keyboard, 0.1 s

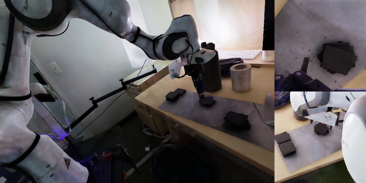R 160 389 560, 0 100 -1, 19 1 98, 88. Camera 457, -18 42 89, 92 38 0

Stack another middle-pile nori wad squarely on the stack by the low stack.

> f7 e2
